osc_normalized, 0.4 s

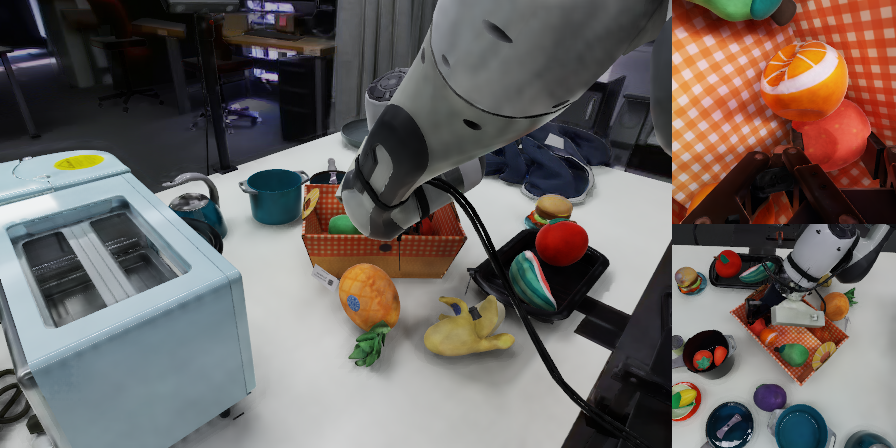R 592 -156 41, 10 -49 -86, 23 -83 50, 45. Camera 242 447 454, 59 -62 -52, -73 -69 0

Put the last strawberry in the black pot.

[-0.025, 0.048, 0.421, 0.004, 0.001, -0.001, 0.89]
